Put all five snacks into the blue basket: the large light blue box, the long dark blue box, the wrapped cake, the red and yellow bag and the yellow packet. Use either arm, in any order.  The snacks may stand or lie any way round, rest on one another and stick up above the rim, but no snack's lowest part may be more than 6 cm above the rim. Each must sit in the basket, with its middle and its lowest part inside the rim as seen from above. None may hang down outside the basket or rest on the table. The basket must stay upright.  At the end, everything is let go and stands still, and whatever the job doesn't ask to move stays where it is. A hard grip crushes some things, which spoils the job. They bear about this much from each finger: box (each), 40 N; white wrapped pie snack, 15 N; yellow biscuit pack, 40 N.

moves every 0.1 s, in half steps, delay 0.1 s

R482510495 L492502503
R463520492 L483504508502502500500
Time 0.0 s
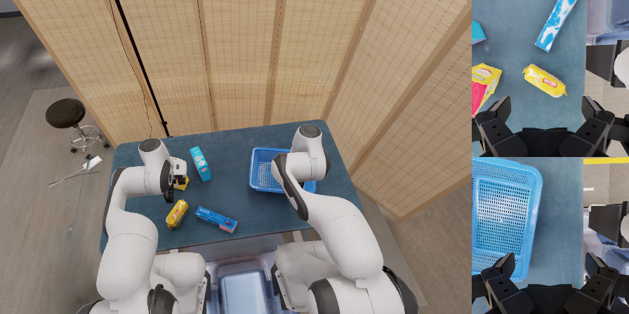C557 R558739377501600500507500400085e564655259 L428741364499600497510497401085e440655249

R437532487500506502500 L470506510
R418546482500510502500 L460510512502506498500
R418550482502512502500 L456512512502508500500
R416554481502514502500 L452514513500510500500
R414554481502516502500 L449516515500512500500
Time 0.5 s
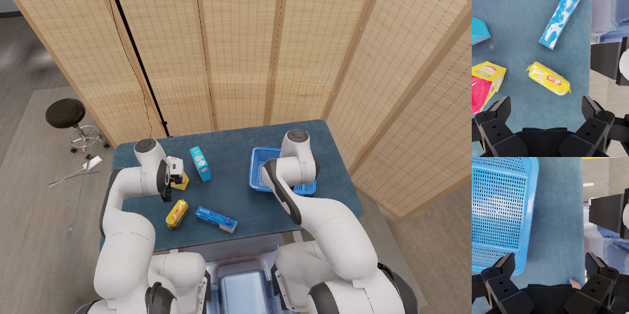C557 R547743375501600500505500400085e564655259 L424741366500600499509499400085e440654250

R412556481500518502500 L447516514500514500500
R431544486500514502500 L458512512500512502500
R431546486500514502500 L456510514500512502500
R427548487499516504500 L456510514500512502500
R416554483499518504500 L449512517500512502500
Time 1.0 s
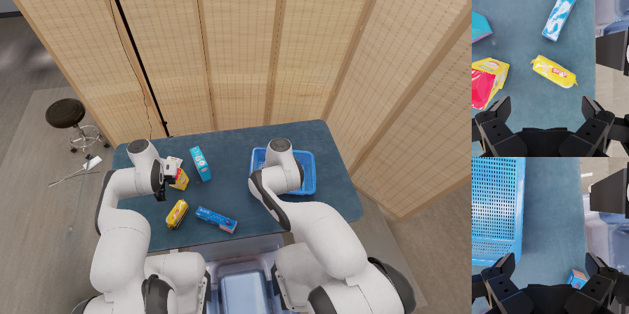C557 R534750372501600500497500400085e564654260 L418743368500600501504501400085e439653253

R433546486499514504500 L458510512498510502500
R429548485498514502500 L456512512498510502500
R427550485498516502500 L456512514498512502500
R416554483500518502500 L449512517498514502500
R431546486498514502500 L456512512498512502500
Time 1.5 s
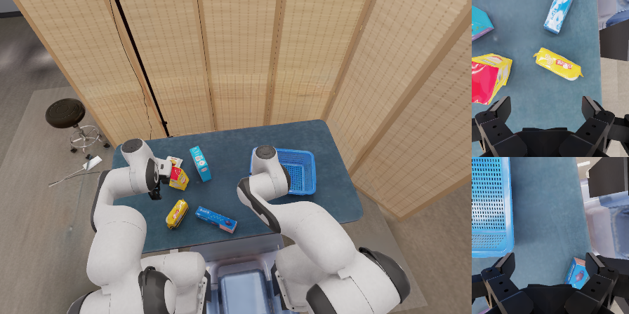C557 R521756369501600501489501401085e562653264 L412744371500600502499502400085e438652256

R430548484498514502500 L456512514496512501500
R425550485497516504500 L454512513496512501500
R413554485497518504500 L449512515498512502500
R429544487497514504500 L456512512498510502500
R423546487498514502500 L454512511498512502500
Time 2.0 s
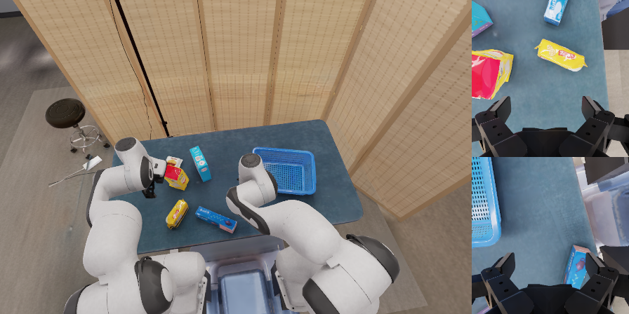C557 R509764366501600501481502402085e559650270 L406745373501600502494502400085e436650260

R419546486497516504500 L454514513498512502500
R407550484497518504500 L449514515498514502500
R423542487495514503500 L458512512496510501500
R421544484495514503500 L456512512495512503500
R417548486495516503500 L454512513495512503500
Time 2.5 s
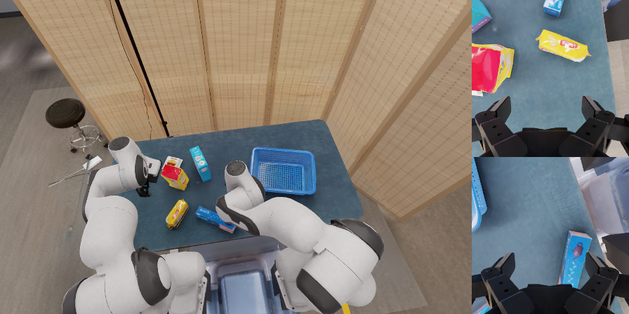C557 R496771363501600502473502404085e554648279 L400747375501600502488502401085e435649265

R409552485495518503500 L447514514497514504500
R427544489496514501500 L456512512498512502500
R428550493496512501500 L454514511498512502500
R428556497496514499500 L454514511498512502500
R422562495498516500500 L449514515498512502500
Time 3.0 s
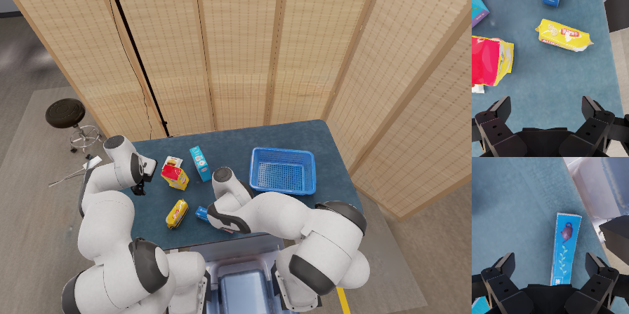C557 R484777360500600501466501406085e550647289 L395748377501600502484502401085e433648269

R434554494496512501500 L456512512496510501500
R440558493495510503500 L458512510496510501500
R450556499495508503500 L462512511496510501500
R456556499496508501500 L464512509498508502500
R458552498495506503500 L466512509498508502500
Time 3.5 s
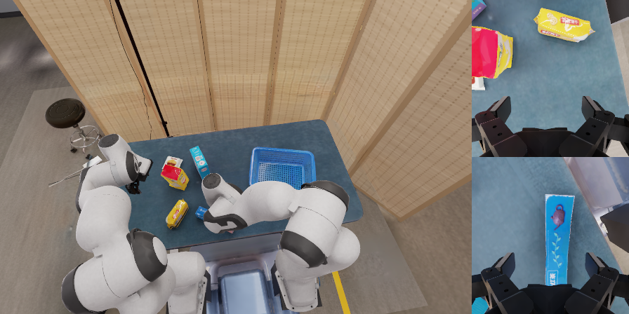C557 R475785358501600502461502408085e546648303 L389749379501600501479502402085e432647274

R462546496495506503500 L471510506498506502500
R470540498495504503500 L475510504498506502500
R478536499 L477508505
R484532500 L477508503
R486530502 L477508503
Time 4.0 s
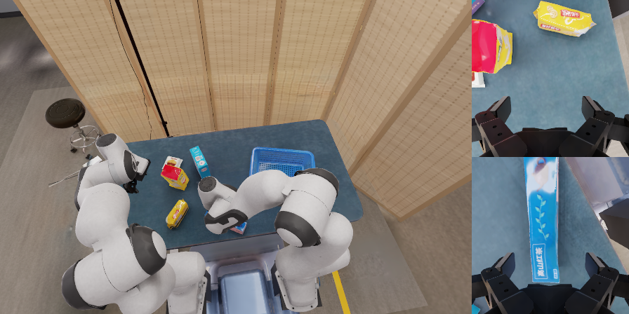C557 R470791358501600501459501409085e544650313 L386750381500600501478501402085e431647276

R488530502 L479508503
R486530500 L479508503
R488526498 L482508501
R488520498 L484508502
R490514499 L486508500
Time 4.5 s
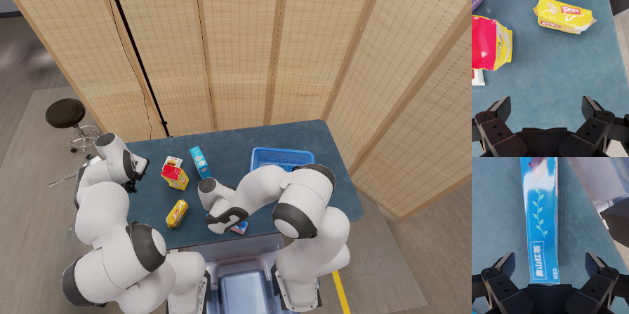C557 R470794358501600501459501409085e543652318 L385750381500600501478501403085e431647277

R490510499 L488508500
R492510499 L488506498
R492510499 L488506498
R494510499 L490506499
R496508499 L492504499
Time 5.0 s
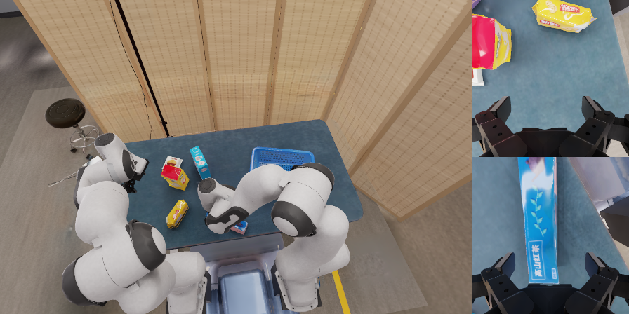C557 R469795358500600500459500409085e542652319 L384751381500600501477501403085e431647278

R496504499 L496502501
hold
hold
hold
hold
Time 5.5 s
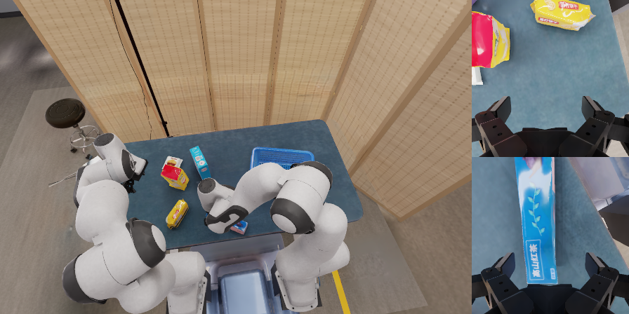C557 R468796358500600500458499409085e542653321 L383751381500600500476500403085e431647279

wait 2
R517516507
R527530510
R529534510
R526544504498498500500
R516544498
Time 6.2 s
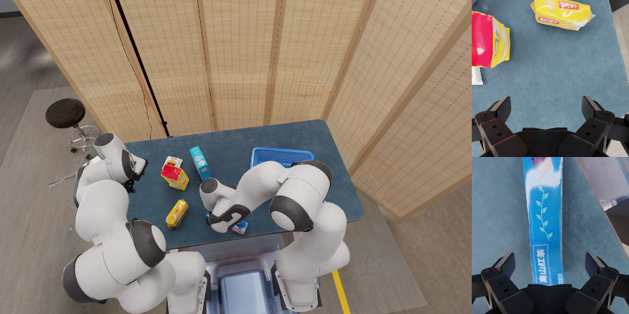C557 R471799360500600501459501409085e542654324 L383751381500600500476500403085e431647279

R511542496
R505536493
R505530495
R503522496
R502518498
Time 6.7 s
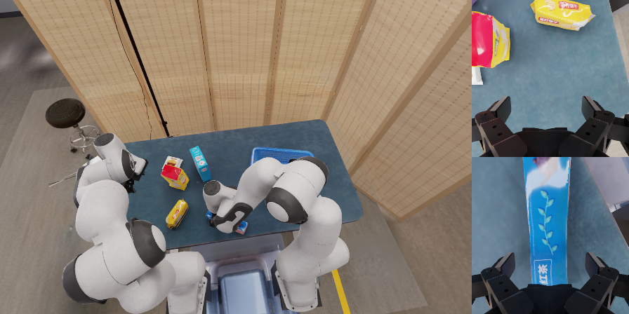C557 R473805360501600500460500409085e540656328 L383751381500600500476500403085e431647279

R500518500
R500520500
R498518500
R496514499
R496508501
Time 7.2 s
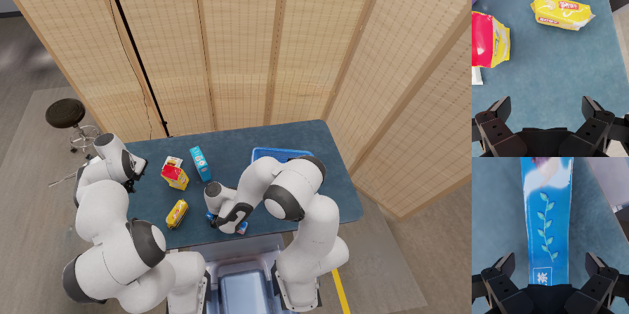C557 R474808359501600500460500408085e539658331 L383751381500600500476500403085e431647279

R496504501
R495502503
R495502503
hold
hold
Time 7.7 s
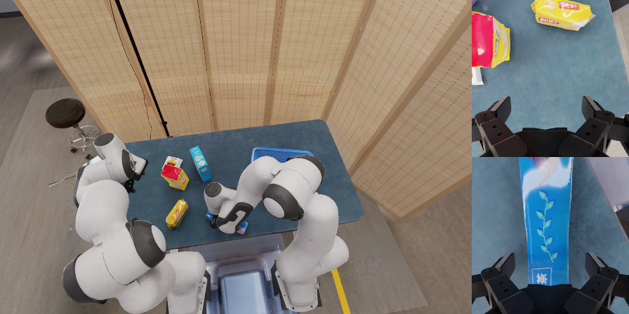C557 R473809359500600500460500409085e539658331 L383751381500600501476500403085e431647279

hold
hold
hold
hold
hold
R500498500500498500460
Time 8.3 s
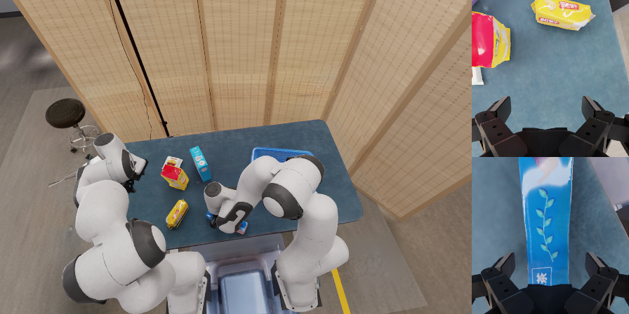C557 R473809360500600500459500409085e539658332 L383751381500600501476501403085e431647279

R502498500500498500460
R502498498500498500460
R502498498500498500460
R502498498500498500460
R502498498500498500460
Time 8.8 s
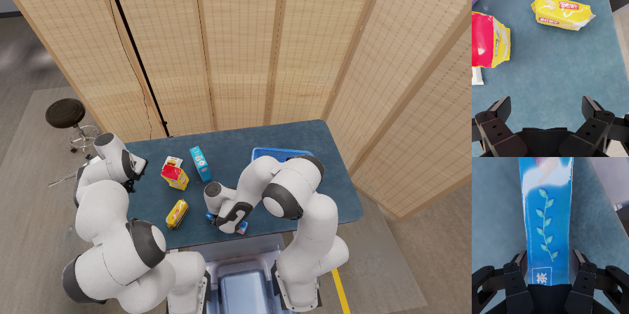C557 R473809360500600500459500409048e539658332 L383751381500600501476501403085e431647279

R502498498500498500460
R502500498500498500461
R502500498500498500461
R502500498500498500461
hold
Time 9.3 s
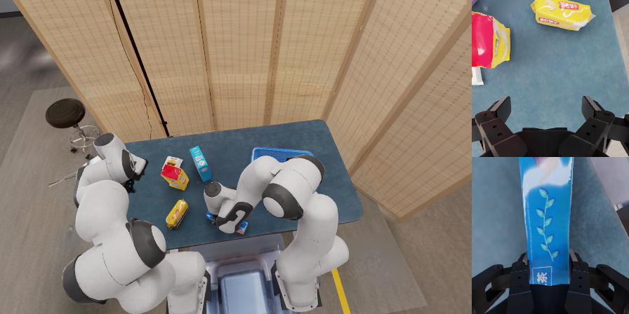C557 R473809360500600500460500408039e539658332 L383751381500600501476500403085e431647279

hold
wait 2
R504486499
R504472499
R514442504
R524414514
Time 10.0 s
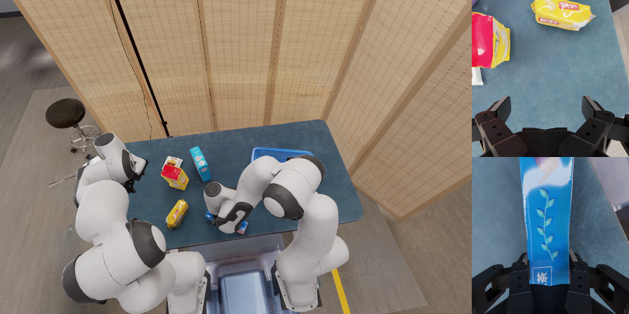C557 R472808359499600499461499408039e540657330 L383751381500600501476501403085e431647279

R554388530503500496490
R581374542505496495490
R609378555505492493490
R627388559505490493490
R624410553505490493490
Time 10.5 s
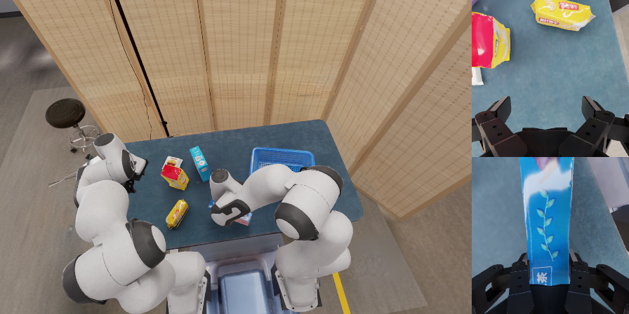C557 R482790368497600499465498406039e546650313 L383751381500600501476501403085e431647279

R613430545503492494490
R602444537501492496490
R570462520
R566466522
R565468524496496499490
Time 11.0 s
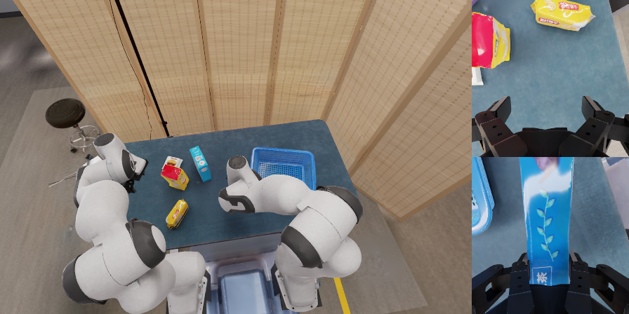C557 R500781378500600502471502404039e549647299 L383751381500600501476500403085e431647279

R574466531496494499490
R559470523
R561470523496498501490
R565472526496496501490
R574470531496494501490
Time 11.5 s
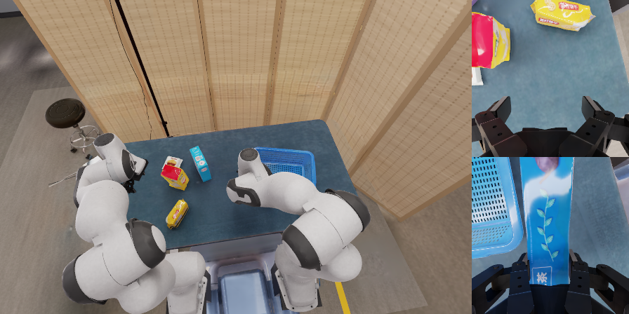C557 R511778384500600502475502403039e551647297 L383751381500600500476500403085e431647279

R559474523
R561472527496496499490
R562472529496496499490
R571468537496494499490
R558470531496494499490
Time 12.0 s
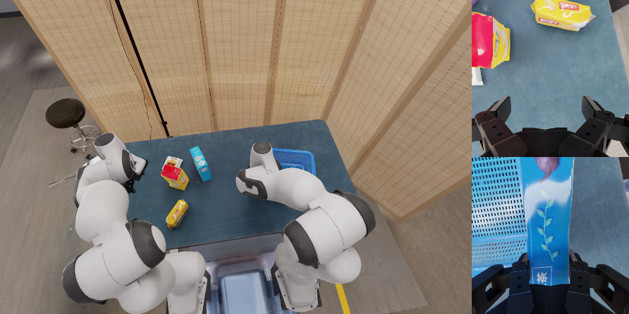C557 R523776390499600502478501402039e553647297 L383751381500600500476500403085e431647279

R561470535496494499490
R563470538496494499490
R572468543496492499490
R556474535496494499490
R559478537494494499490
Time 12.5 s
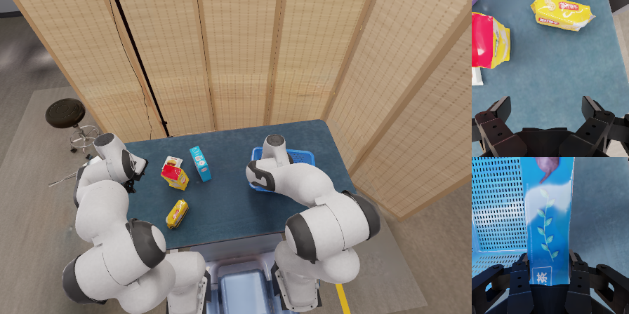C557 R535773397499600503482502402039e555647298 L383751381500600500476500403085e431647279

R561484541494494499490
R568484546494492499490
R553488538494494501490
R549498538494496501490
R542504532494498501490
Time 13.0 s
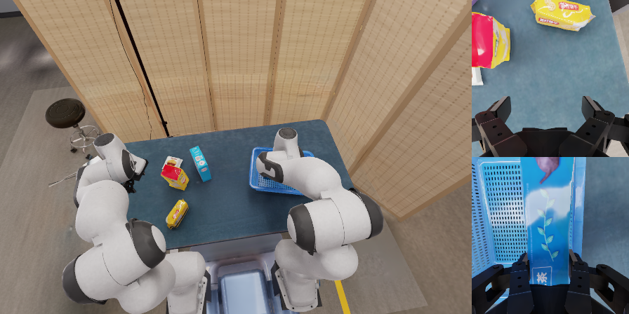C557 R547771404500600503486503401039e557647302 L383751381500600501476500403085e431647279

R538508530494498501490
R534508529494498501490
R528506528
R521508525
R511510520
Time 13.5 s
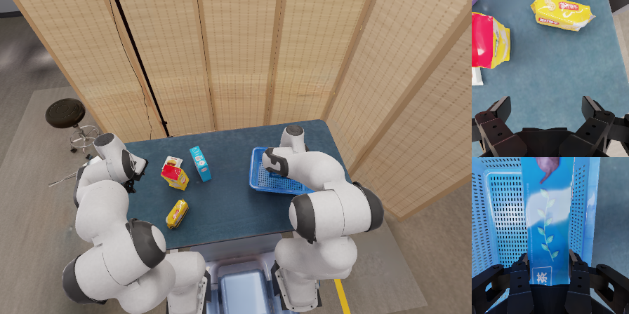C557 R554773408500600501488501401039e559647307 L383751381500600500476500403085e431647279

R508512517
R506512515
R506514517
R506512517
R506506517
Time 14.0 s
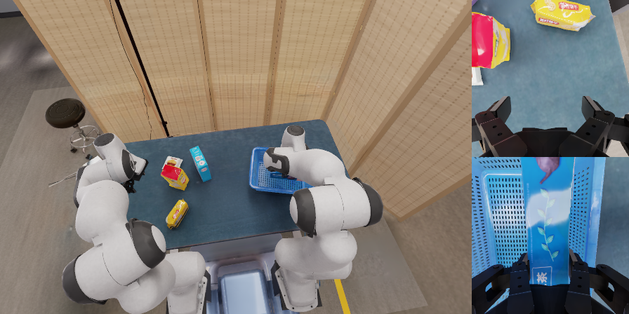C557 R556776408500600500488499401039e559648311 L383751381500600500476500403085e431647279

R504502515
R504496515
R502494514
R502492514
R502492514
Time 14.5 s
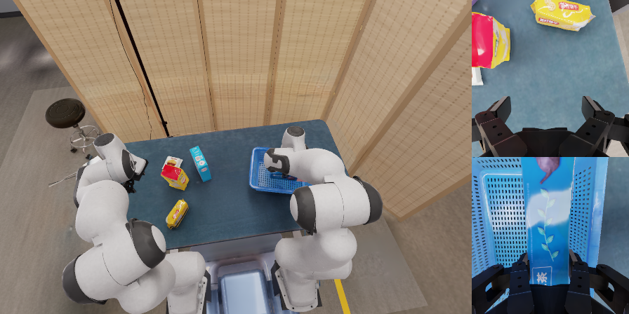C557 R556778409500600499488499401039e560648312 L383751381500600500476500403085e431647279

R502494512
R501498508
hold
hold
hold
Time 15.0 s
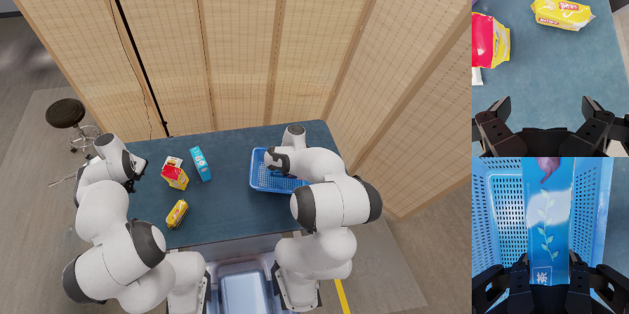C557 R556777411499600500488500401039e560648313 L383751381500600500476500403085e431647279

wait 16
R500528500
R500558500
R500560500
R500584502
R499596506
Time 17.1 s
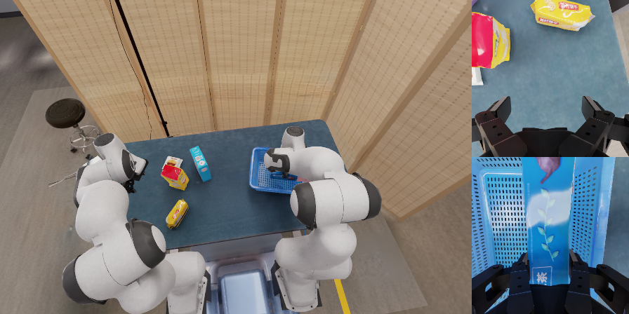C557 R556781410500600498489498401039e561649316 L383751381500600500476500403085e431647279

R499602506
R499588506
R499578506
R499566508506504501490
R499558510506504501490
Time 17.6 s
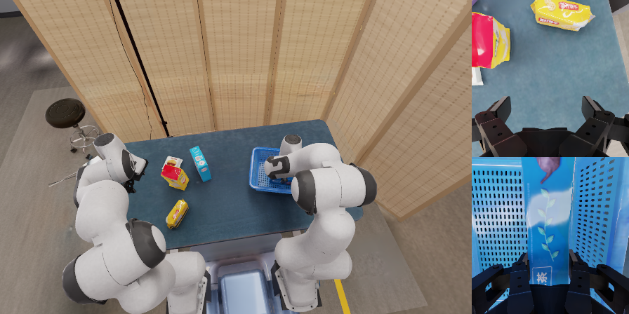C557 R557796409500600498489498401039e563653327 L383751381500600500476500403085e431647279

R497552508506504501490
R497546508
R497540508
R497538508
R497536508
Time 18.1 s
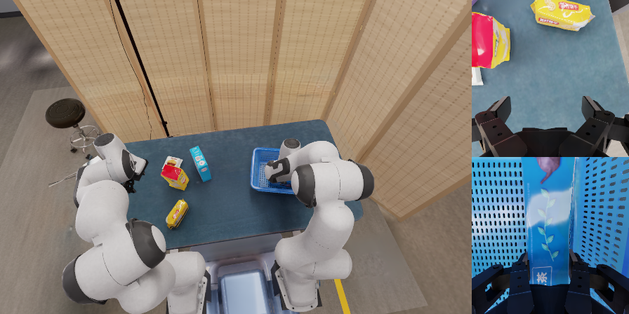C557 R557801409500600498489498401039e564655332 L383751381500600500476500403085e431647279

R497536510
R497534510
R497528510
R497522510
R499518510
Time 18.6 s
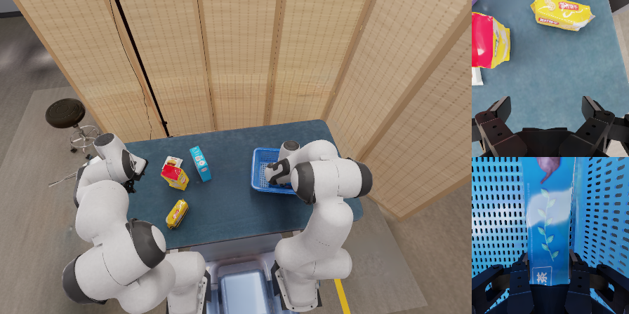C557 R557805409500600498489498401039e564656335 L383751381500600500476500403085e431647279

R499514510
R497514508
R497510504
R498506502
hold
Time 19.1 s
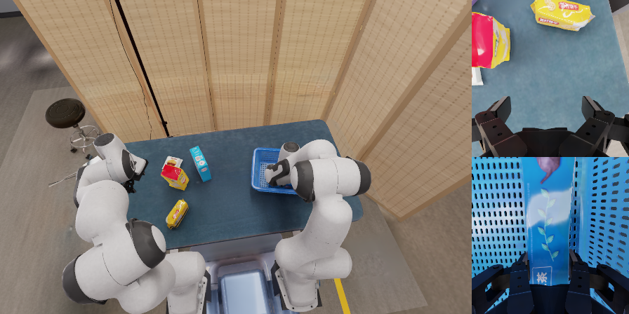C557 R557807410500600500488500401039e564657336 L383751381500600500476500403085e431647279

hold
hold
R500498500500498500523
R500498500500498500523
R500498500500498500523
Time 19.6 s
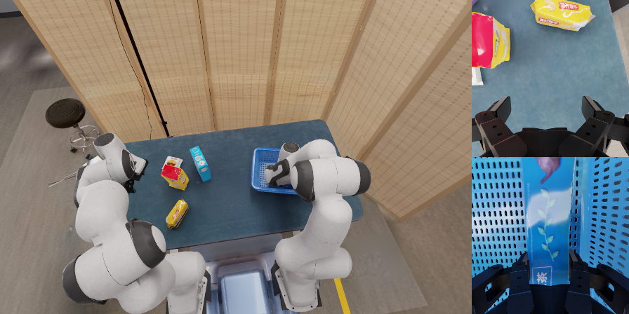C557 R556807410500600500487500401046e564657337 L383751381500600500476500403085e431647279

R500498500500500500516
R500498498500500500507
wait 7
R501478496
R501458496
R492420499
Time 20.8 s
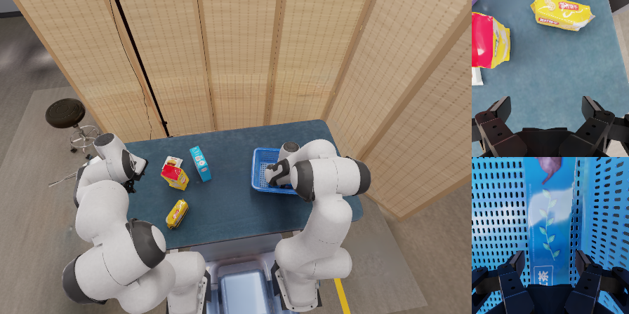C557 R557806411500600501487501401062e564657336 L383751381500600500476500403085e431647279

R484388496496498499500
R456376498496484501500
R431374502496470501500
R417398504496458501523
R410424505496452501523
